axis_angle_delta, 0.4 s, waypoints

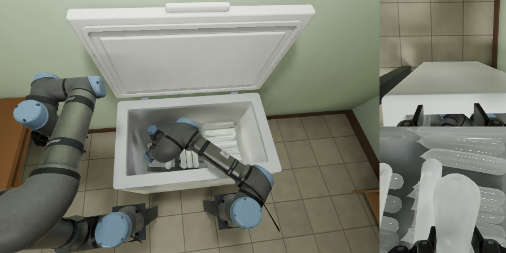R 474 134 221, -27 -8 -96, -7 100 -6, 44. L 351 409 910, 0 0 -100, 100 0 0, 64. Camera 78 1 1688, 38 -9 -92, -11 -99 5

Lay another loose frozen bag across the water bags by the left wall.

right position: -4.0 -0.1 -4.9; rotation: -0.26 0.87 -0.42 5.1; gripper: 0.4
left position: 0.0 0.0 0.0; gripper: 6.4
